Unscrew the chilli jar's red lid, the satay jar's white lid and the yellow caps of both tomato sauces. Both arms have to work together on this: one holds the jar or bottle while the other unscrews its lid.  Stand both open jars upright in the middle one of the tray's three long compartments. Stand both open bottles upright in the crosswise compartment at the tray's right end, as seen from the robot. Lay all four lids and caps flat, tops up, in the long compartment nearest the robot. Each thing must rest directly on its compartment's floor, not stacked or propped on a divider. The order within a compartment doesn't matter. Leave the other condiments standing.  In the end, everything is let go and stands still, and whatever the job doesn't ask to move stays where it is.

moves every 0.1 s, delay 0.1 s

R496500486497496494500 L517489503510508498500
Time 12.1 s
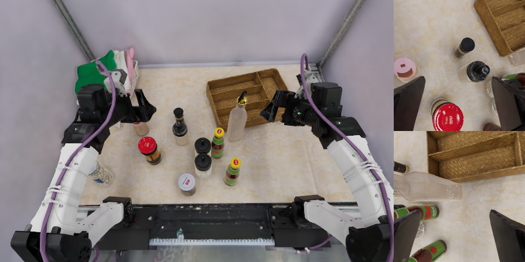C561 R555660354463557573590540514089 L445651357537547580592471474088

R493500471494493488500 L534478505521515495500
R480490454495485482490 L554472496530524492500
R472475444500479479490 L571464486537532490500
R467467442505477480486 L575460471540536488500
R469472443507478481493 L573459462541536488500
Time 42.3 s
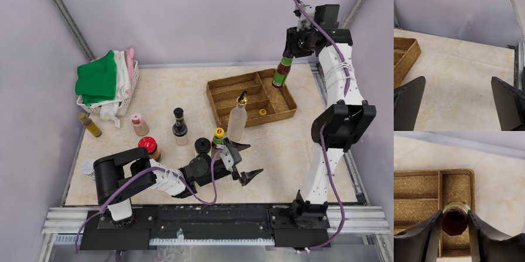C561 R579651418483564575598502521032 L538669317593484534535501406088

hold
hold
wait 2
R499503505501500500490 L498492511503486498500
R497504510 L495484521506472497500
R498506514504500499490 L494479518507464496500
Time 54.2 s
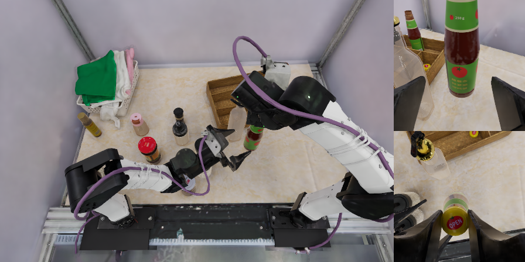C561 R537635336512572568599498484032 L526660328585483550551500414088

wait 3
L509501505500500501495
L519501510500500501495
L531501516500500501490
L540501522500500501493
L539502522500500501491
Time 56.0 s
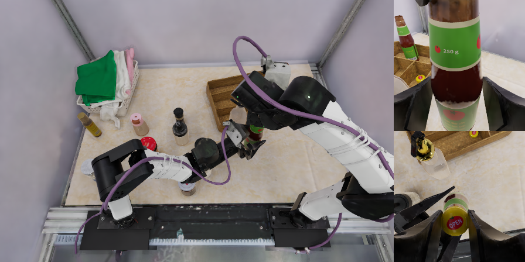C561 R537635336513572568599498484032 L541660335586484549550501413058

L500502501500499500486
R499501499 L500502501500499500486
R499501499 L500502501499499501485
L500502501
R499501499 L500502500
R489500501499485501490 L500502501500500501490
R479498502499471502490 L500502500500501501490
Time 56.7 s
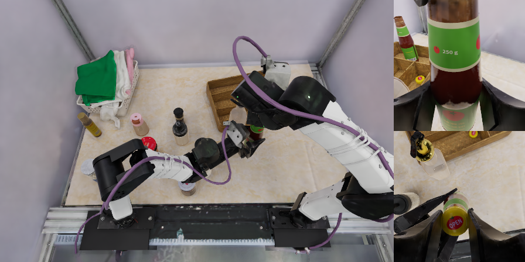C561 R537635336513572569599497485032 L541660336585483549550500413052

R475496500500454502490 L501502499500504501490
R473492496501442503490 L502500495500507500490
R475492491501435504490 L503499492501510500490
R475492488501432504490 L504498491501511500490
R476494484500432504490 L502498493500510500490
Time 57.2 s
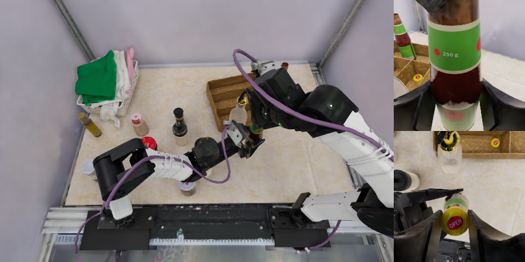C561 R536636336483574565596496529032 L542662335587485546547500411052

R478496481500432504490 L501498495500509499490
R480496479500433506490 L500497497500508499490
R482494477500433508490 L499496498500508498490
R484493478500437508490 L499495498500507498490
R485491480499440508490 L499493500501506497490
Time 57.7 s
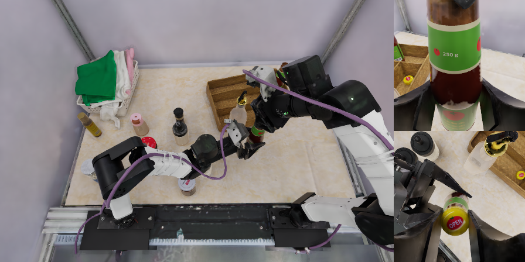C561 R535636334445575537553498585032 L543667333593491536536500407052

R487494483495452507490 L497479501503504493490
R491500485492465505490 L498460499507503487490
R494494489491486504490 L500449498509503484490
R496485493491502504490 L500446498509502483490
R495475497494513507490 L500446498509502483490
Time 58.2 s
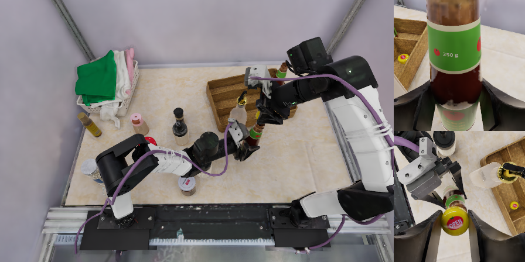C561 R534633336436575518523496597032 L542675335593502536536498407052

R494474502496519507490 L500446497509502483490
R497480516497522508490 L501445498510501482490
R499479530502523510490 L501445498510501482490
R508480553505531511490 L500445498510501482490
R515483570505538512490 L500446499509501483490
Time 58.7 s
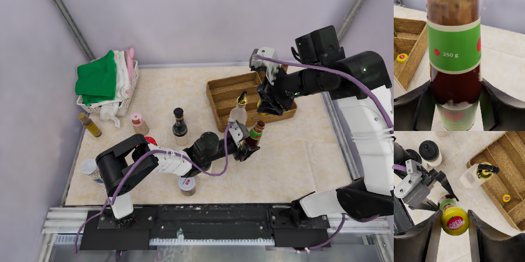C561 R535626341439571535544494589032 L542675335593502536536497407052

R522499580501542509490 L500448499509501483490
R523514583497543507490 L499453499508500485490
R522536576492539502490 L500461500508500487490
R521549568489536499490 L500473501506500490490
R520562555486531495490 L500485502504499494490
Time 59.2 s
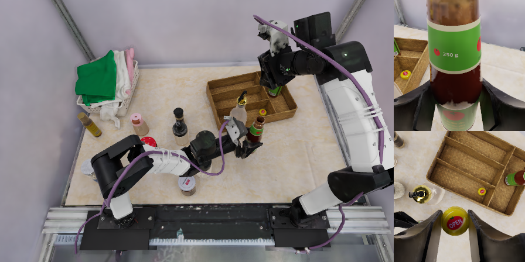C561 R543630368462569561581494558032 L542665334593490534534499406052

R519572545483528493490 L500493501502500497490
R519581533481525490490
R519588525479524487490 L501502502
R518592519480522485490 L501503501
R516592516481521484490 L501504501
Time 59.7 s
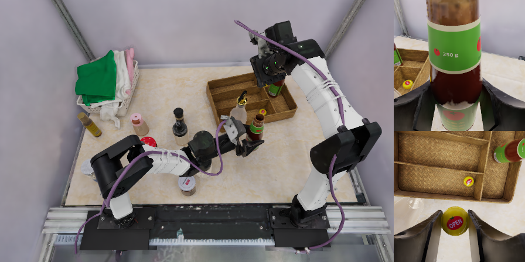C561 R550655384492583555594488532032 L542661334593484534534500406052

R513590511484517486490 L501504501
R507586507486513488490 L501504501
R503573495487506493490 L501504501
R499559488488502497490 L501504501
R498538486491500500490 L501504501
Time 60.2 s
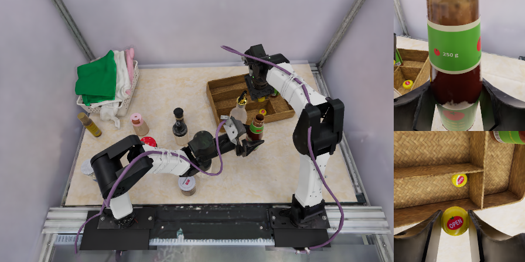C561 R555687387516591538595475520032 L542661334593484534534500406052

R497523490494500502490 L501503501
R496516493495500502490 L501503501
R497514492495500502490 L501503500
R497514490494500502490 L501503500
R497514489494500502490 L501503500
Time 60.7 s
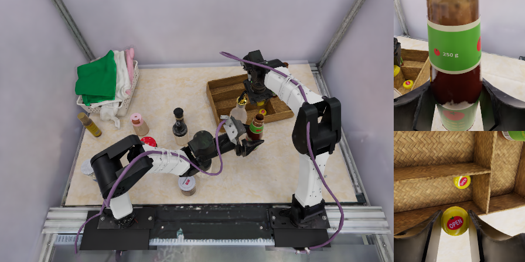C561 R555690388516591538595475519032 L542661335593484534534500406052

R497513489494500502490 L501504500
R497510491495500502490 L501504500
R497507494496500502490 L501504500
R498505495496500501490 L501504500
R499504496 L501504500
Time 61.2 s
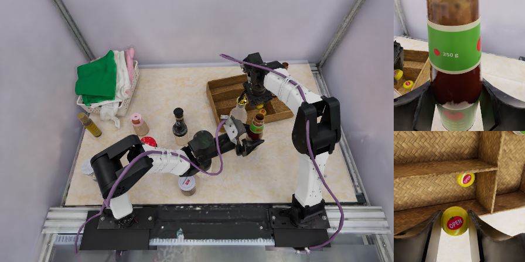C561 R554692386515593535595477520032 L542660335593484534534500406052

R500501497 L500504500
R500498500 L500503500
R500495502
R500495503
R500495503
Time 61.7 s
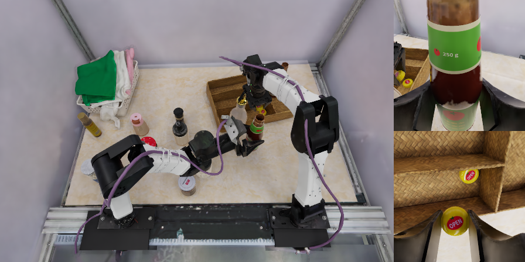C561 R554694384515594531595477521032 L542662335593485534534500406052

R499495503
R499495503
R499495503
R499496503
R500497503
R500498501
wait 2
R503500502502499500490
R506501504
R509504507504498501490
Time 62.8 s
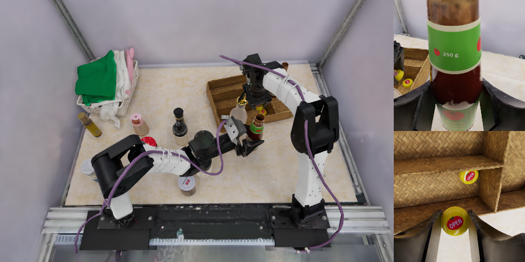C561 R554693385515593532595477521032 L542662335593485534534500406052

R512509508504497501490
R510518507504498501490
R509522505504499501490
R508527503503500501490
R507532500501499500490
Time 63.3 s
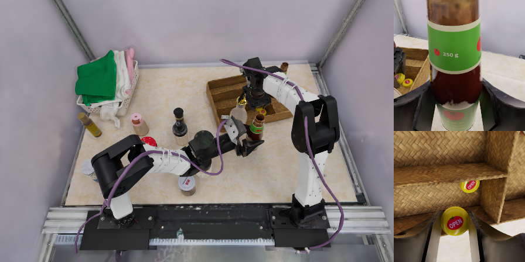C561 R555699386514593535595477521032 L542662335593485534534500406052

R508534497499499500490
R508537495498499499490
R508534496
R508531497
R508524498
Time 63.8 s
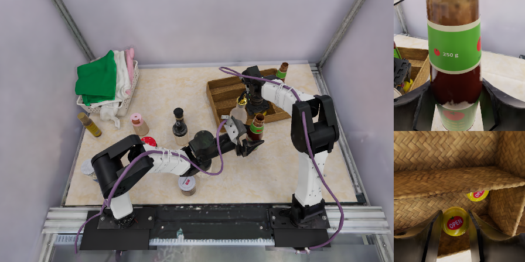C561 R555708385514592535595477521032 L542662335593485534534500406052

R508518497
R508516496498500499514
R508516495497500499508
R509515494497499499506
R509515494497499499500
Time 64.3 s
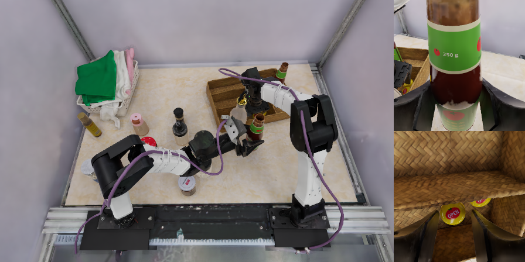C561 R555709386514592536595477521040 L542662335593485534534500406052

R508514495497499499500
R505509497
R502505499
R503493495497500500500
R504480491495501499500
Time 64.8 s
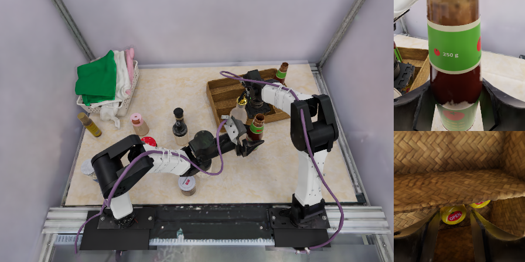C561 R556711385514593535595477522040 L542662335593485534534500406052

R504462486493500499500
R504444482491499498500
R501427485494497502500
R499417486498495505500
R503408477502493510500
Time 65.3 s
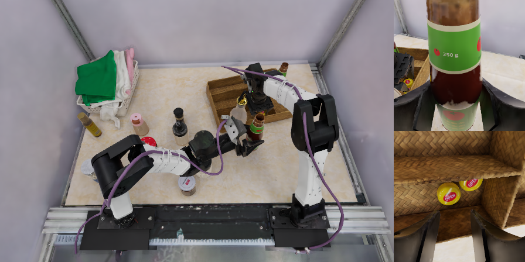C561 R558702383515595527594478525040 L542662335593485534534500406052

R507400468505491514500
R511398457507491516506
R511399451508490517506
R509408444508489516508
R506417437507488515500
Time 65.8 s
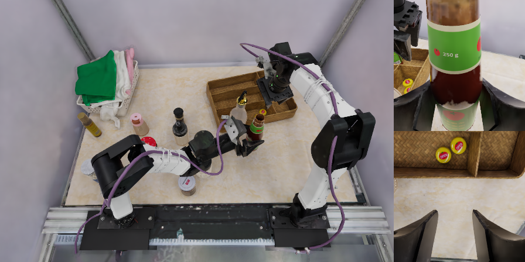C561 R564669371497594535595492531046 L542662335593485534534500406052

R503425432508488514506
R501429427509488514500
R496435423510490513506
R492442419510492512500
R484452421510494509506
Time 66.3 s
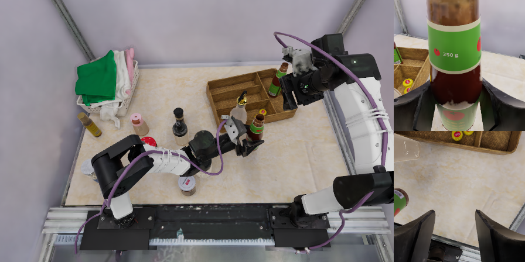C561 R567643349480585548592500539054 L542662335593485534534500406052

R479459425510497507500
R468468443510498506505
R460474460510500506500
R457482477508502506500
R457487489507504506500
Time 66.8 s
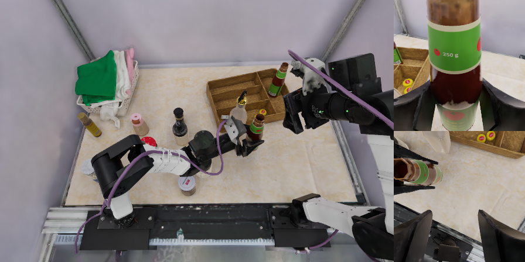C561 R555630330469577557588499548059 L542662335593485534534500406052

R461490493505502505500
R465492492504499504500
R479493496503501504500
R491491498503503504500
R499490501504505504500
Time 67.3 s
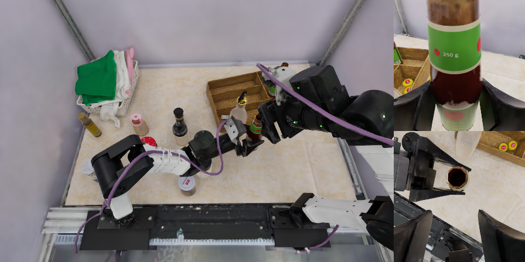C561 R541630325465576555584499555059 L542662335593485534534500406052

R501490500504504504500
R501490500504503504500
R500490499504502503500
R500491499503502503500
R501492498503501503500
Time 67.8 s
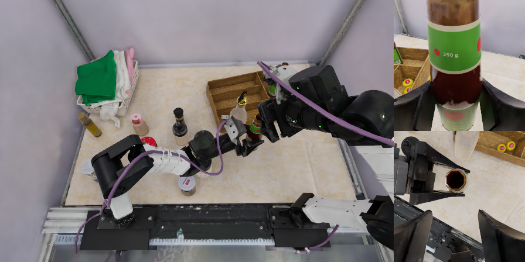C561 R541630326465575557585500552059 L542662335593485534534500406052

R501493499502501502500
R501494500
R500496500
R499498500
R499498500
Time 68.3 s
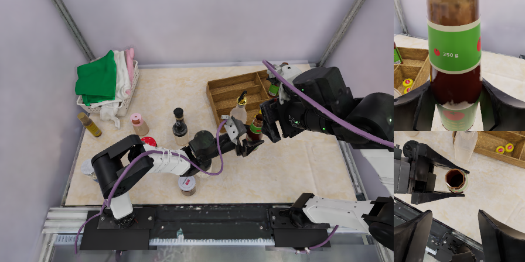C561 R541628325465572559586500551059 L542662335593485534534500406052

hold
hold
R499502500
R500503500
R500502499
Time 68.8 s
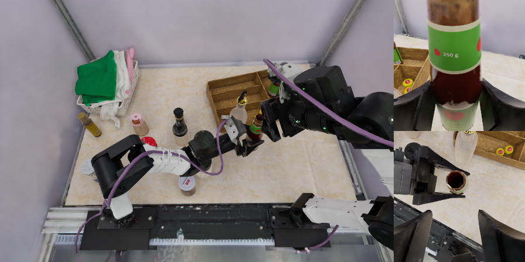C561 R541627325464572559586500551059 L542662335593485534534500406052

R501502499
R501502499
R498509506
R494517513
R490526521499499500494
R486532527500499500495
R485529529501498501493
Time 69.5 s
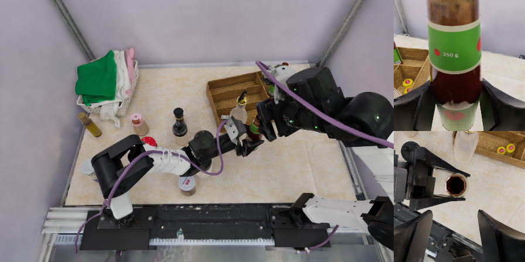C561 R540634329467574558587500550055 L542661335593485534534500406052

R482525528502497502500
R486515521502497502500
R490509514502497502500
R494503508502498502500
R496503505
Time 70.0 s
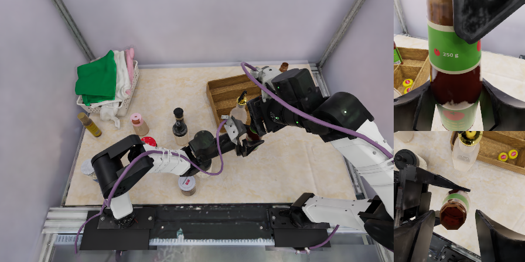C561 R536639335466574559586500550052 L542661335593485534534500406052

R498505503
R498506502
R499505502499498500461
R500502501500499501461
R500500500500499501472
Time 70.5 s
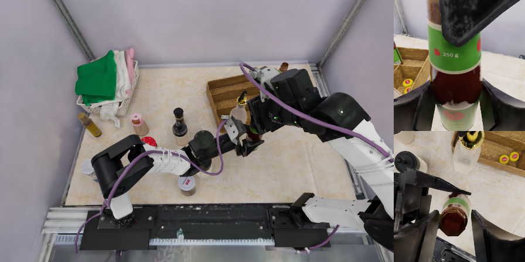C561 R535640336465573558586500551038 L542661335593485534534500406052

R500500500501499500480
R500499500501500500480
R501499499500500500480
L500509500498500503490
L500518499497500505490
L499528499495500508490
L498537499494500511490
L498536499494500511537
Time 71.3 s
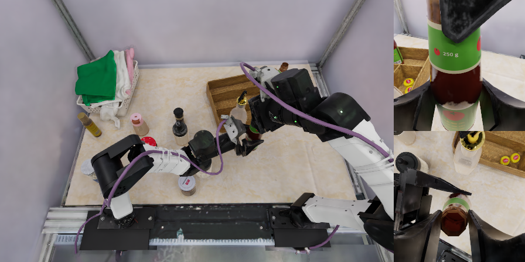C561 R535641336464573558586501552034 L542662335593485534534500406052

L499536498494500511537
L499537498494500511532
R498495503 L499542499492500513500
R496492506504501503490 L499545499492500515500
R496492506504501503490 L499547499491500515500
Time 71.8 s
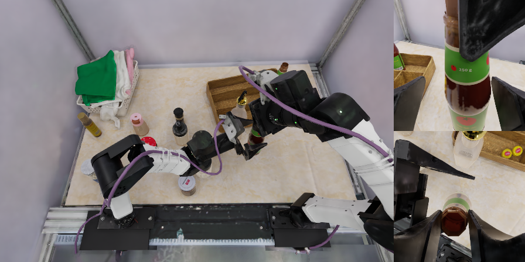C561 R536642334466576555585500552034 L542659335592480534534500406088

R496492506504501503490 L499547499491500515500
R496492506504501503490 L490545495491500514500
R497493505503500502490 L481539491492501513500
R498494504503500502490 L467530486494501511500
R499496502 L458513482496501507500
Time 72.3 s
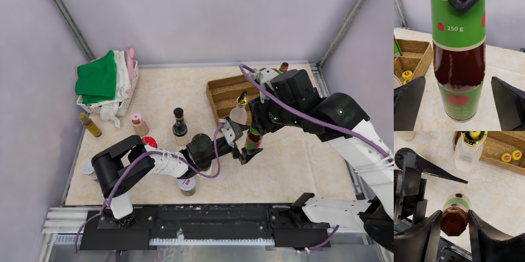C561 R535641335465574557585501552034 L538668333593490534534499406088

R508494516503501502490 L461480486501501497500
R517492529504501502490 L470459491505500490500
R529493550505498502490 L485465496505500491500
R534495564506494501490 L493481498502500496500
R534497571505489500490 L497496499
